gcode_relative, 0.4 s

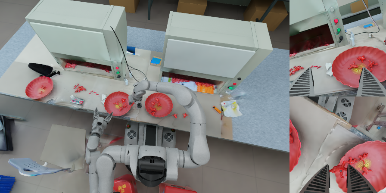R 466 171 113, 16 20 -97, -39 91 12, 43. L 361 391 147, 92 3 -38, -10 -95 -30, 119. Camera -118 33 1321, 48 3 -88, 8 -100 0

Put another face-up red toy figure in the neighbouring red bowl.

T1 G91 G1 X-11.5 Y48.5 Z-0.3 A5.6 B1.5 C-14.6 S40.2
